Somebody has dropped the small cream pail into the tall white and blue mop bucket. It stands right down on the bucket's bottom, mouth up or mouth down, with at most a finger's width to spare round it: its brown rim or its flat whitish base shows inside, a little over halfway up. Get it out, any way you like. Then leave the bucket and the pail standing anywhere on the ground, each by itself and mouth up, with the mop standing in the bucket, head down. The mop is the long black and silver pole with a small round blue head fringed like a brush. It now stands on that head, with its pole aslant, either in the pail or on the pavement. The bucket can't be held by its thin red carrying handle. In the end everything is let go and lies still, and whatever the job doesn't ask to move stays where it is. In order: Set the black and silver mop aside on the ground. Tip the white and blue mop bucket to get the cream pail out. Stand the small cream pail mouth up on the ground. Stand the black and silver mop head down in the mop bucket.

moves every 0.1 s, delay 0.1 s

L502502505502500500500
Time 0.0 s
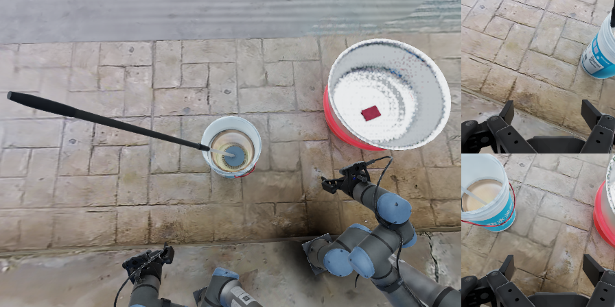C577 R597739281483588545593498538088 L425738212482588545592499539087

L504503510504500500500
L509507523510499499500
L512510531513499499500
L517514542518499499500
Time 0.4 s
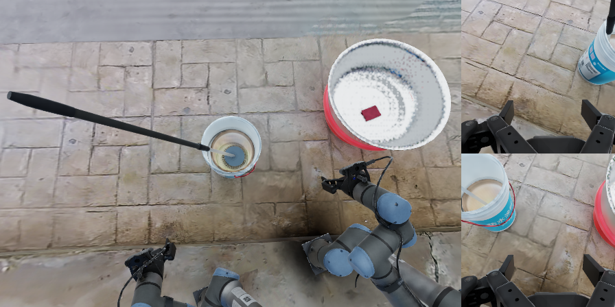C577 R597739281483588545593498538088 L427740219482583553592494540087

L519515546519499499500
L520516549521499498500
L520516549521499498500
L519516550521499498500
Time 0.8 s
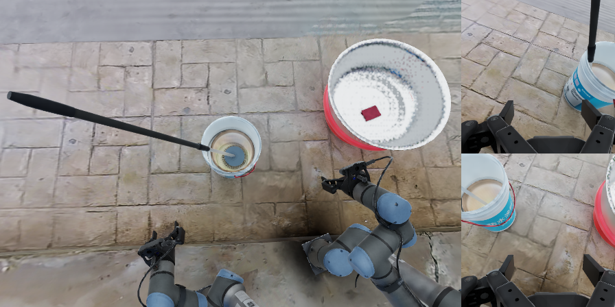C577 R597739281483588545593498538088 L434746236483567573591483538087

L520516550521499498500
L520517550521499498500
L520518549521499498500
L520518549521499498500
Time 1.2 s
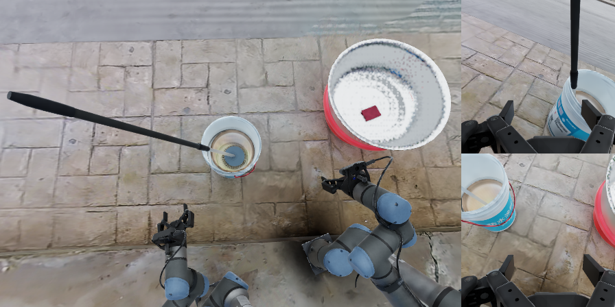C577 R597739281483588545593498538088 L441751254482545588590471533087

L519517549521499498500
L520517549521499498500
L520518549520499498500
L518517548519499498500
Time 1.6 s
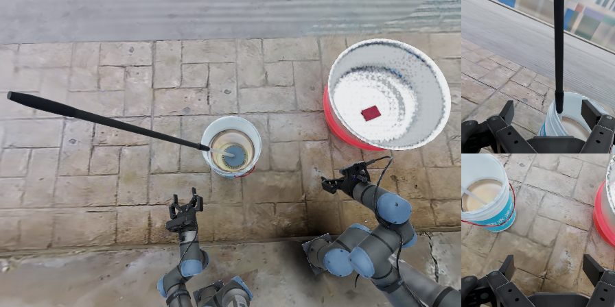C577 R597739281483588545593498538088 L448757272482520596589461525087

L516516547518499498500
L512515544514499499500
L510514543510499499500
L506511536505499500500
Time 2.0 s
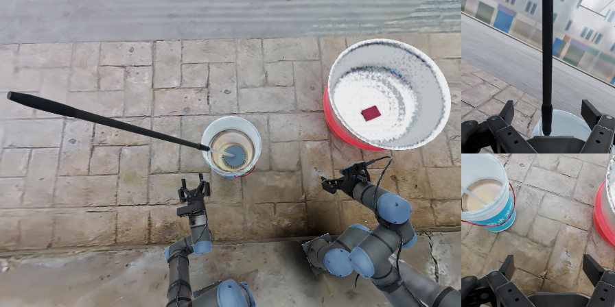C577 R597739281483588545593498538088 L453763289481502598588456518087

L504510531
L501507520
L501505515
L500502507
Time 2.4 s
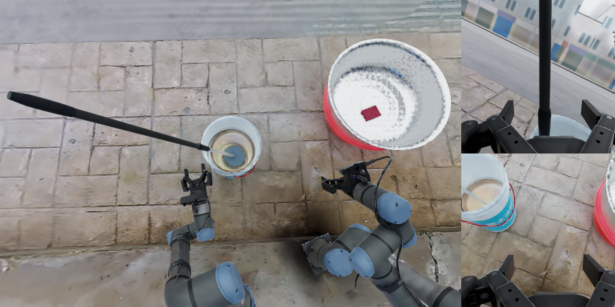C577 R597739281483588545593498538088 L454766297480500598588456518087

L501501504
hold
hold
L499500504
L499500508
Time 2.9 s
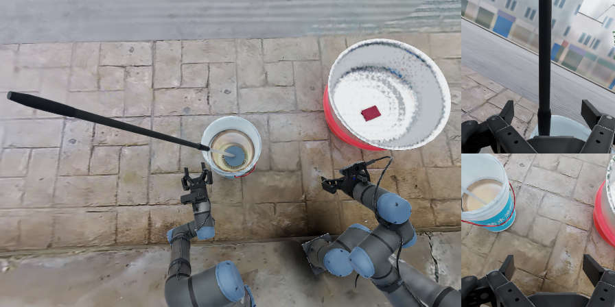C577 R597739281483588545593498538088 L454766298480500598588456518087

L497500517
L497501523
L495501531
L495501534
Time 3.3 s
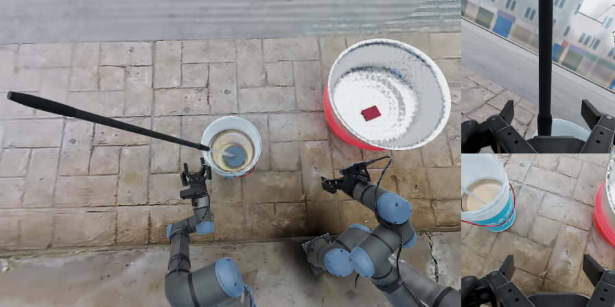C577 R597739281483588545593498538088 L452766306480500598588456518087

L494501537500500499500
L494501537
L495501533
L495501529
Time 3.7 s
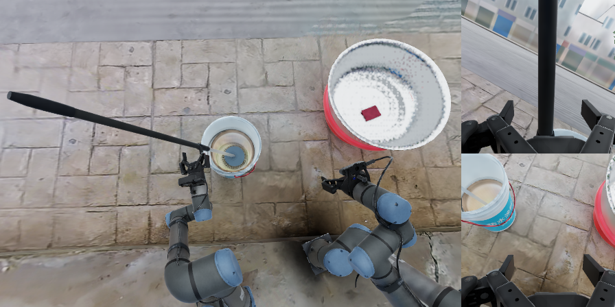C577 R597739281483588545593498538088 L450766319480500598587455518087

L497501521
L498501515
L500501507500501500460
L500501503500501500460
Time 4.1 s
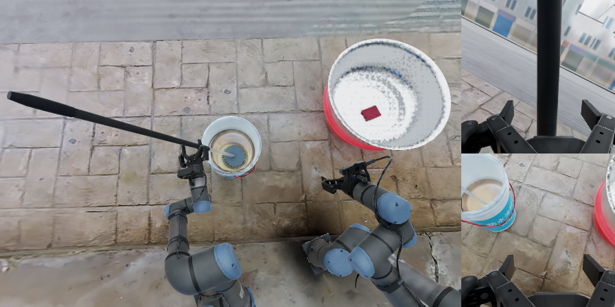C577 R597739281483588545593498538088 L449767325480500598587455518086

L500500500500500500460
L499500500500500500460
L499500500500500500460
L501500500500500500460
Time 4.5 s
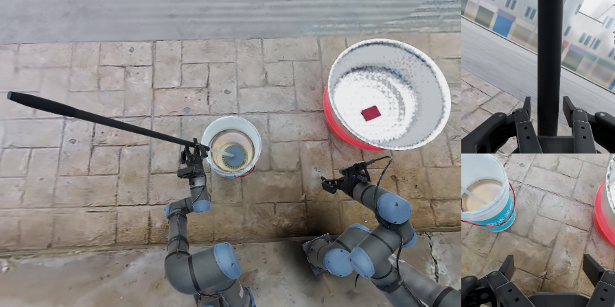C577 R597739281483588545593498538088 L449767325481500598588455517029

L499500500500500500471
L500500500500500500474
L500500500500500500474
L500500500500500500474
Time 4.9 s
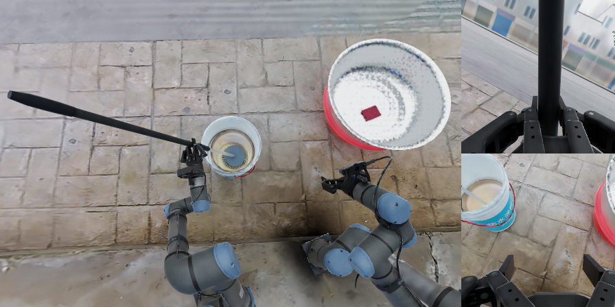C577 R597739281483588545593498538088 L449767325481500598588455517026

hold
hold
hold
hold
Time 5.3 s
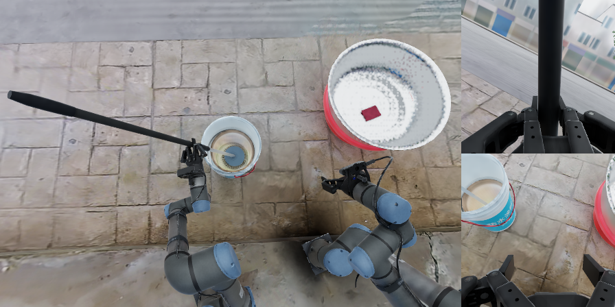C577 R597739281483588545593498538088 L449767325481500598588455517026

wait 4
L503497501
L507495501500500501490
L515489503499500503490
L521483504499500505490
L528477506499500507490
L532472506499500508490
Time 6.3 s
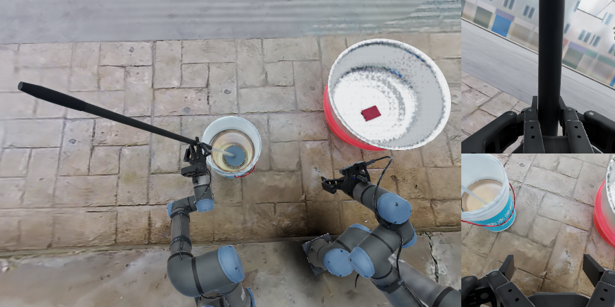C577 R597739281483588545593498538088 L457762327481501598590461518026

L538466507499500509490
L541463507499500510490
L546459508499500512490
L549456508499500513490
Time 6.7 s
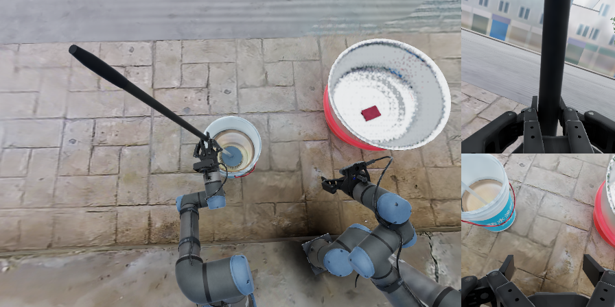C577 R597739281483588545593498538088 L473750330481501598595474519027

L546451507499500512490
L539449506499500511490
L526442504499500508490
L518437502500500505490
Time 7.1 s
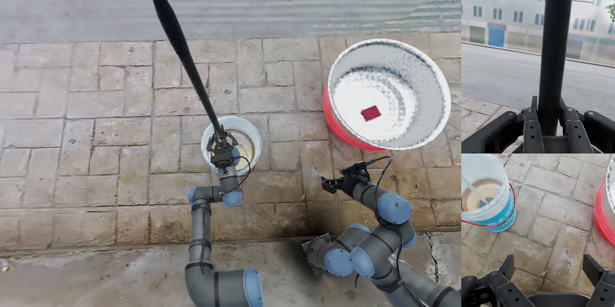C577 R597739281483588545593498538088 L485735333481501598597486519027

L507430499
L502427498
L498425497
L497425498501500501490
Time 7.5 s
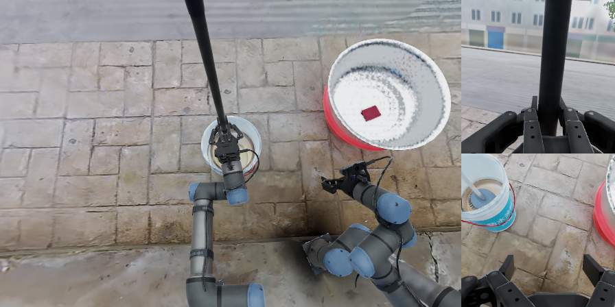C577 R597739281483588545593498538088 L487708333481501598597488519026

L497425497
L497425497
L497426497
L497426497
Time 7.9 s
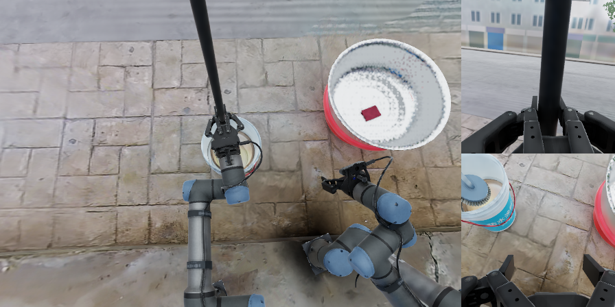C577 R597739281483588545593498538088 L486685333481501598598489519026

L497426497
L498425496501499501490
L498433497
L497442498
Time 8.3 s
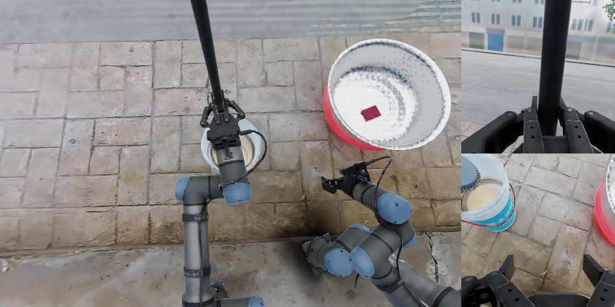C577 R597739281483588545593498538088 L485659333480500598597489520026

L499461499
L499471499
L499487499
L499492499
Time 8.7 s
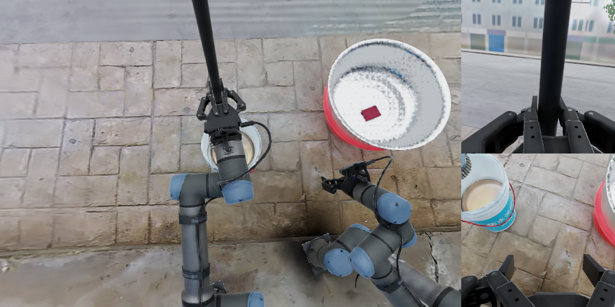C577 R597739281483588545593498538088 L485648333480501598597489520026

L499498499
L500498499
L500498499
L500498499
L500498499
L500498499
L500498499
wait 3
L492499496
L484500493
L466500486500498500490
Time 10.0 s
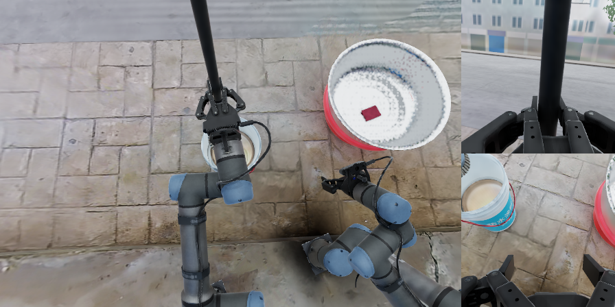C577 R597739281483588545593498538088 L481648331480500598597489520026

L454500481500497500490
L437499474500496500490
L430500471500496500490
L424500469500495500490
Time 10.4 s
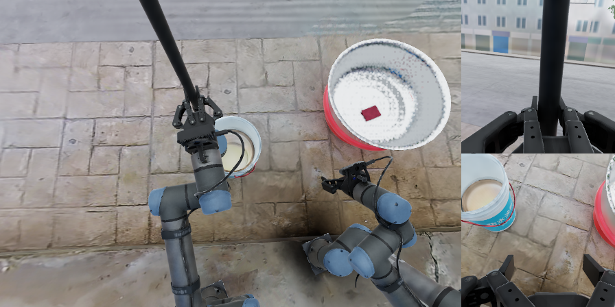C577 R597739281483588545593498538088 L458648322475500597596489525026

L425500469500495500490
L425500469500495500490
L425500470500496500490
L425501470500496500490
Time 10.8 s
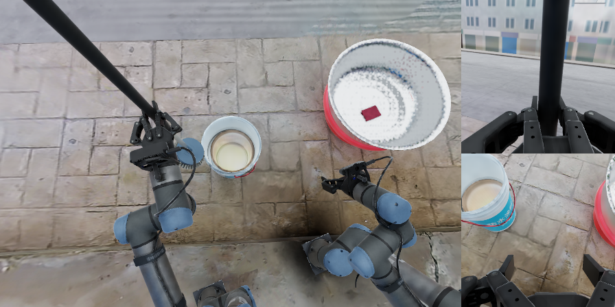C577 R597739281483588545593498538088 L434648312470500595595489530026

L425502470500496500490
L429509470500495500490
L431514471500495500490
L436523473500495500490
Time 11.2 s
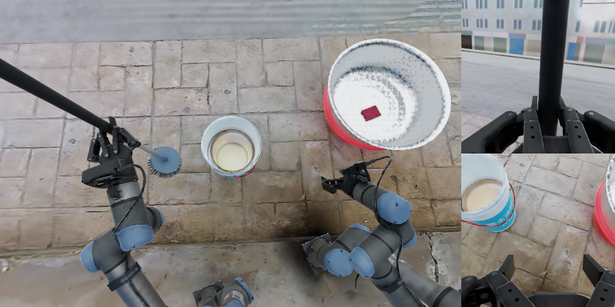C577 R597739281483588545593498538088 L408650301464500593593489535026

L438528475500496499490
L441534476500496499490
L440536476500496499490
L440538476500495500490
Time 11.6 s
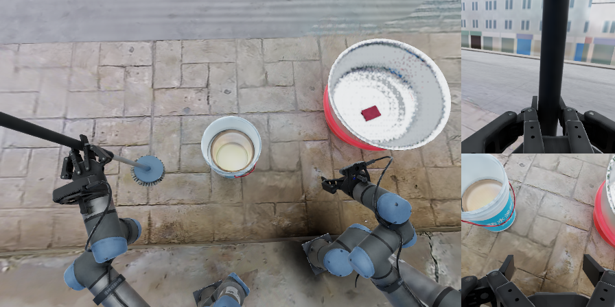C577 R597739281483588545593498538088 L385660292459500591591489540026

L439539477500495500490
L440538477500495500490
L439539477499496499490
L440539477499496499490
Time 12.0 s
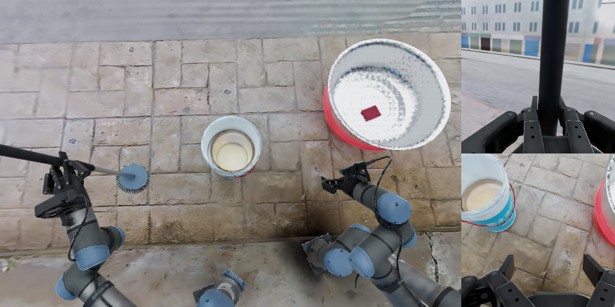C577 R597739281483588545593498538088 L361675282453500588588489546026

L440539477500496499490
L440539477500495500490
L439539476500495499490
L439539476499496499490
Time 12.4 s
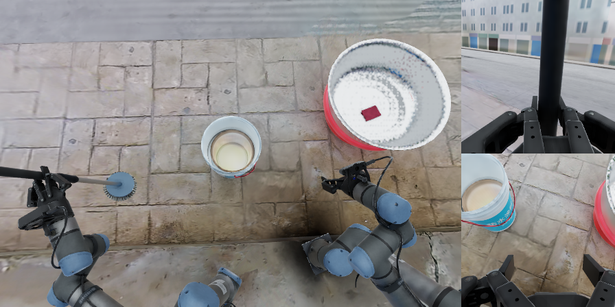C577 R597739281483588545593498538088 L342687275449499586585489551026

L440539476500496499490
L440538477500496500490
L440538477500495500490
L440538476500496500490
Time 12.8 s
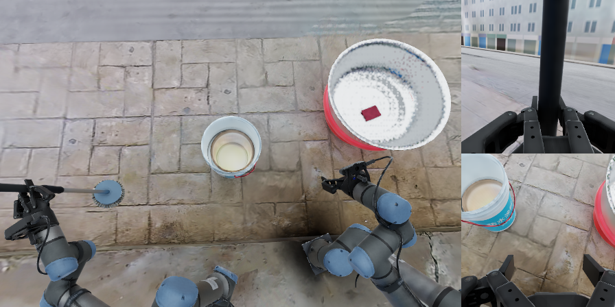C577 R597739281483588545593498538088 L320700266444500583582488555026

L440537476500496499490
L445539478500496499490
L450541480500496499490
L463545485500497500490
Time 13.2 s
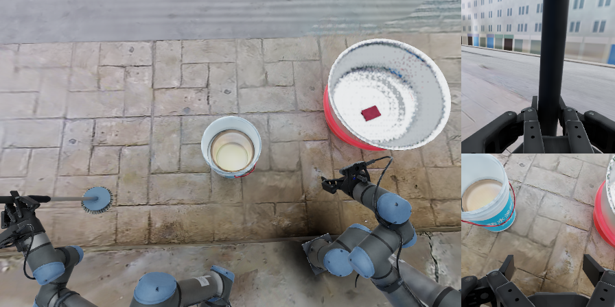C577 R597739281483588545593498538088 L298716257439500580579488560026

L472547489
L486552495
L493556497
L498553498
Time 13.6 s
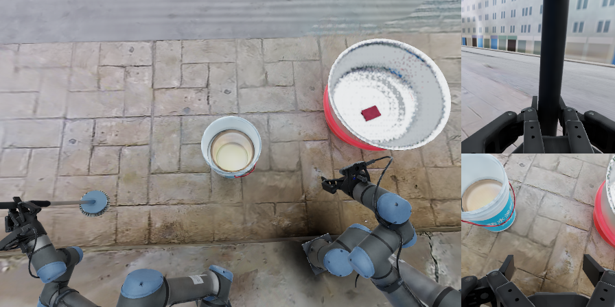C577 R597739281483588545593498538088 L293733255439499579579488561026

L497548498
L493539495500499498490
L491533493
L489525491501500498490
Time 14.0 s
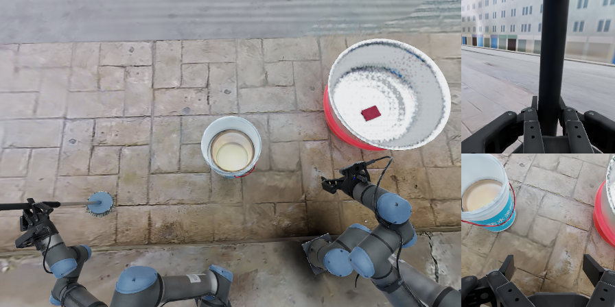C577 R597739281483588545593498538088 L291745254438500579578487561026

L488521490
L485517488502500497490
L482515486502500497490
L477515482503500496490
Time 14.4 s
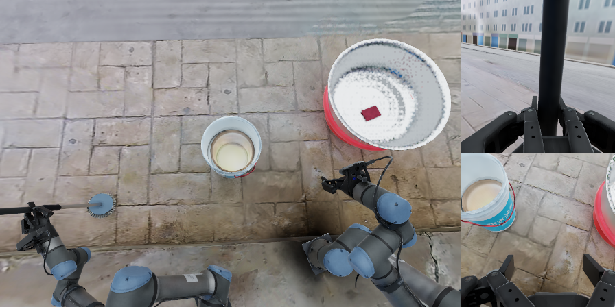C577 R597739281483588545593498538088 L286751250438500579578484561026

L473514479502500496490
L469513476503500495490
L467513475503500495490
L466513474504500495490
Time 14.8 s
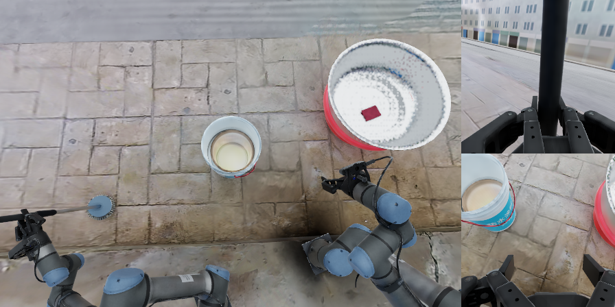C577 R597739281483588545593498538088 L274755240438500579577477560026

L467513474503500495490
L469513475504500495490
L470514476504500495490
L472515478504500494490
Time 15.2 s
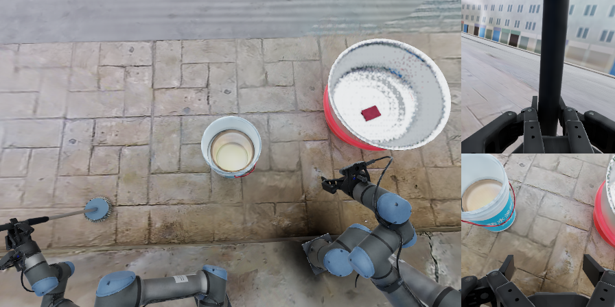C577 R597739281483588545593498538088 L264759233438499579575471559026

L474516480503500494490
L476516481503500494490
L476516481504500495490
L476516481504500495490
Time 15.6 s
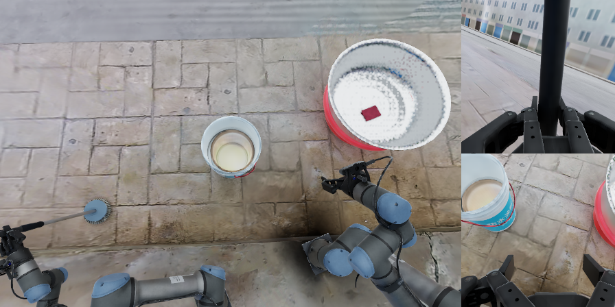C577 R597739281483588545593498538088 L254764225438500579573463557026

L476517481504500495490
L478516483503500495490
L480515484503500495490
L486512489502500497490
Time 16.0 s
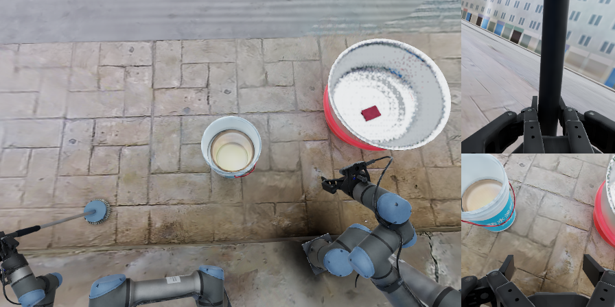C577 R597739281483588545593498538088 L247767220438500579571457556026

L490509491
L495506496
L497505497
L499504499
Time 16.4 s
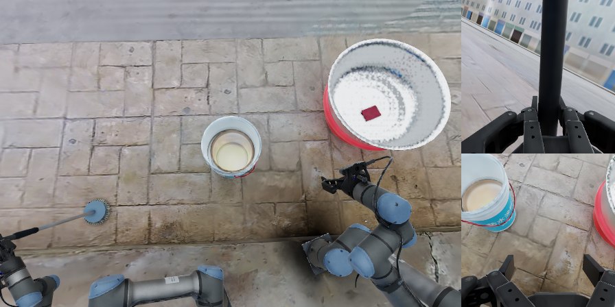C577 R597739281483588545593498538088 L245769218438499579571456555026

L499504499
L499504499
L500504500
L500503500
L500503500
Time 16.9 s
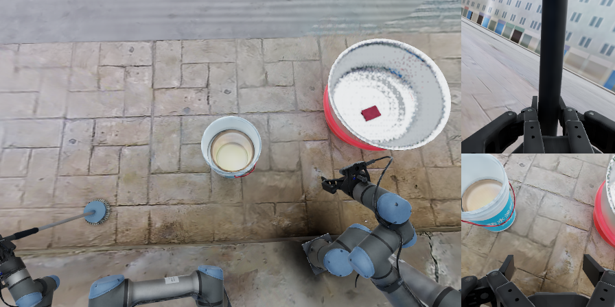C577 R597739281483588545593498538088 L244769217438499579571456555026

L500502501
L501502501
L501502501
L501502501
L501502502
L501502502
L501502502
L501502502500500499540
L501502502500500499540
L501502502500500499540
L500498501500500500540
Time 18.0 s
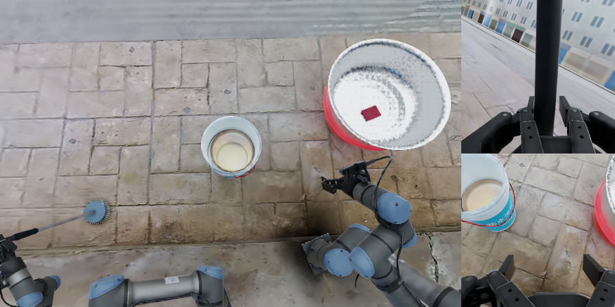C577 R597739281483588545593498538088 L245770217438500579570455555048

L500498501500500500540
L500498500500500500527
L500498500500500500515
hold
